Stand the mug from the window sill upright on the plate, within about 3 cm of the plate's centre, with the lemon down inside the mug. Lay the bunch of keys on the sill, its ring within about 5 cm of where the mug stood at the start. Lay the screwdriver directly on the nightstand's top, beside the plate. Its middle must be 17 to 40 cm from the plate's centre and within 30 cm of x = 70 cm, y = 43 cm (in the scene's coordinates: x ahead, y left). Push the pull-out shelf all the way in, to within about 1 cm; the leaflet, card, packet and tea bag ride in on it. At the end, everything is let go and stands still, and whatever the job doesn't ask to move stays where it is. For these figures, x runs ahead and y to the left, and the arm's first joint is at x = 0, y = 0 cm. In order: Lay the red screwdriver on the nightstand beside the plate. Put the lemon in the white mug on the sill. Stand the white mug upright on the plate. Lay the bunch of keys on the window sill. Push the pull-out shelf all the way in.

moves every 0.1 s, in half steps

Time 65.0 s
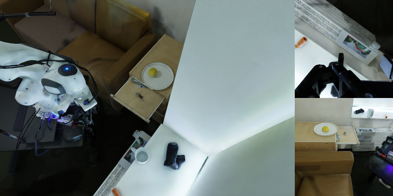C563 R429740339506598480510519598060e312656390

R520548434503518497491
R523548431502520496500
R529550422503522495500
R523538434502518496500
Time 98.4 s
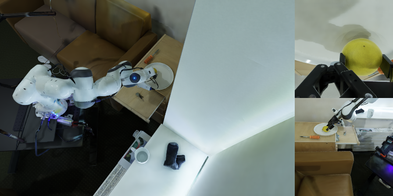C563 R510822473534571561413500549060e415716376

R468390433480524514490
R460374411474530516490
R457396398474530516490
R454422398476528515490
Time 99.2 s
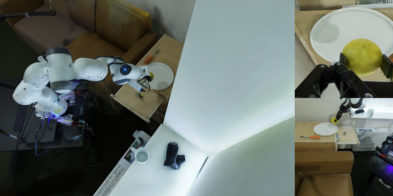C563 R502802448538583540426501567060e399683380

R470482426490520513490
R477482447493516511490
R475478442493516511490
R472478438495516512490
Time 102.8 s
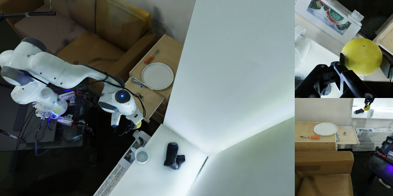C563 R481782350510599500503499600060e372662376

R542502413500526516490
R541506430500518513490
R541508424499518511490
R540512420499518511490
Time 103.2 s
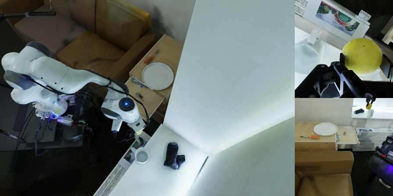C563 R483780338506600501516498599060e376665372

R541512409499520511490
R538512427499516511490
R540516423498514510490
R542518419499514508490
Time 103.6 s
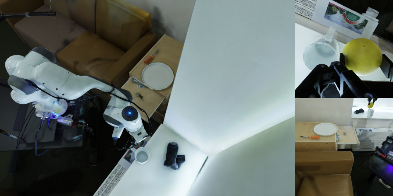C563 R485780327504600501525498597060e380668368

R541520411499514508490
R537520425499512508490
R535522432498510507490
R535522442498508507490
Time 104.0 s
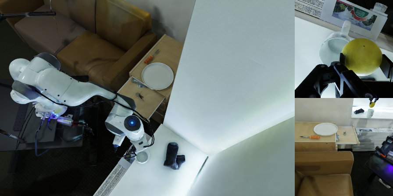C563 R487780317503600501530499595060e383672364

R533522449498506507490
R530520454499506506490
R528520459499506506490
R525520464499504506490
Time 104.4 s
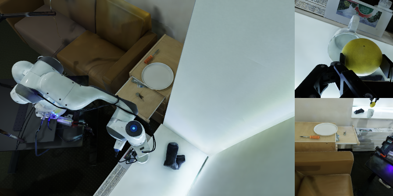C563 R489781311502600500533499594060e385675361

R524520470499504506490
R524520472499504506490
R524520472499504506490
R521520472499504506490
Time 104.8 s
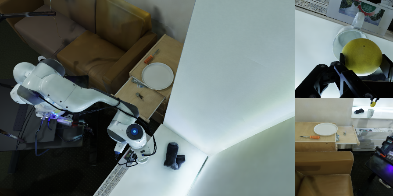C563 R490781308502600500534499594060e386677360

R521518478499502506490
R520518483499502506490
R519518489
R516518492
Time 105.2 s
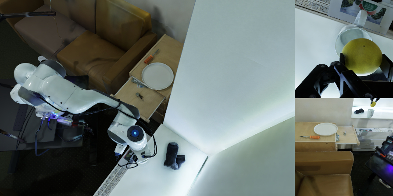C563 R490781306502600500535499594060e387678359

R516518492
R515516493
R518514490
R519506492
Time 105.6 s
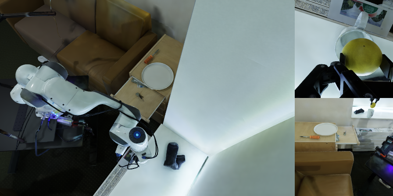C563 R490784306500600501535499594060e389680358

R518496493
R513490497
R507488499
R500492500
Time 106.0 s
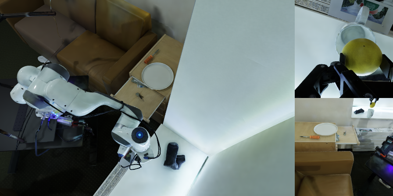C563 R493784305500600500535500594060e390682357

R498496501
R494500502
R494500502
R494500502
R494500502
R494500502
R494500502
R494500502
R494500502
R496500501
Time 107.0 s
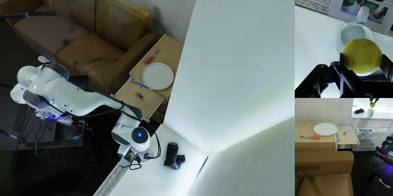C563 R493784305500600500535500594060e390682357

R496498501
R497496500
R497496500
hold
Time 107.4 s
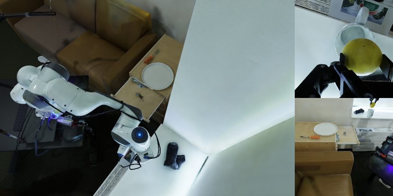C563 R492784306500600500535500594060e390682358

hold
hold
hold
hold
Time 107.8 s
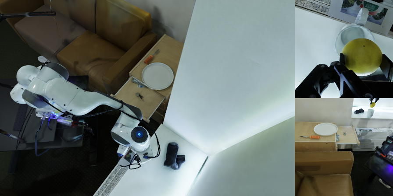C563 R492783306499600500535500594060e390681358

hold
R502532496
R502556496
R499572496
R503562495
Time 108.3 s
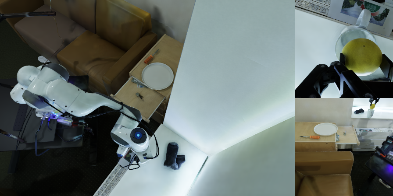C563 R491789306500600500535500594060e390682357

R506558495
R509548492
R511544494
R509542492
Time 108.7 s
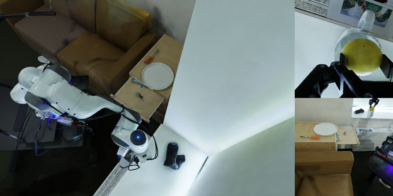C563 R490795306500600500535500593060e391684356

R509538492
R509534492
R511532494
R511532494
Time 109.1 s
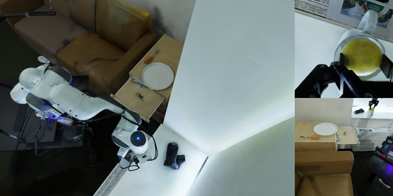C563 R490798306500600500536500593060e392685356

R511532494
R511526494
R511522494
R511516494
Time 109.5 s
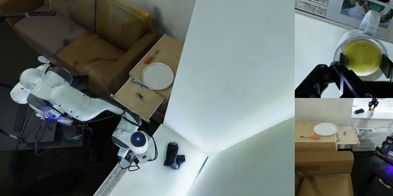C563 R490801306500600500535500593060e393686356

R511512494
R511512494
R511512494
R511512494
R509508495
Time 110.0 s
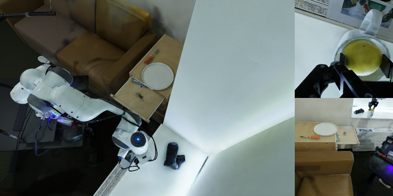C563 R490802305500600500535500594060e393687355

R510506497
R509504498
R506502501
hold
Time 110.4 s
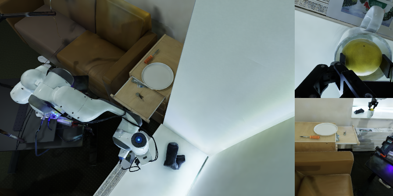C563 R491802305500600500535500594060e394687355

hold
hold
hold
hold
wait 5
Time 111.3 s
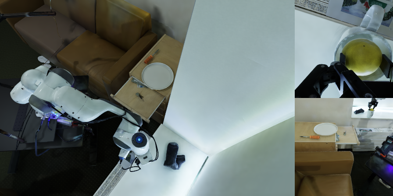C563 R491802305500600500535500594060e394688355

hold
hold
R498500501500500500514
hold
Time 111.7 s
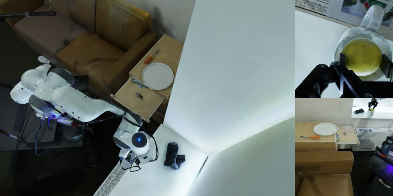C563 R492802305500600500535500594063e394688355

hold
R497504503501500502496
R495510504501500502488
R497510503500500500490
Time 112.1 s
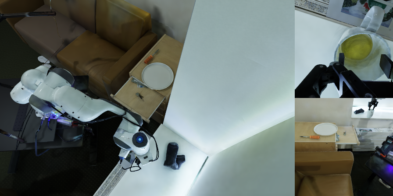C563 R491802305499600500535500594062e394688355

R499506498
hold
hold
hold
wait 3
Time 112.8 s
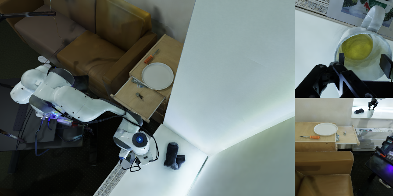C563 R491802305499600500535500594063e394688355

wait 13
R497476503
R497450503
R497424503
R497400503
R494412505
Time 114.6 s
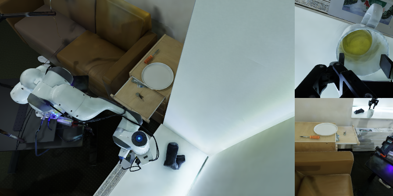C563 R492796304501600499535501594063e393686356

R492432506
R492456506
R494474508
R495480507
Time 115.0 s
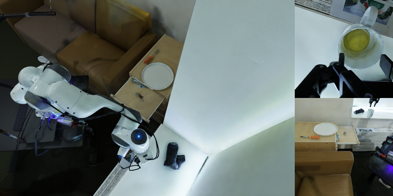C563 R491791304500600498535501594063e391683357

R499486506
R501490504
R503494503
hold
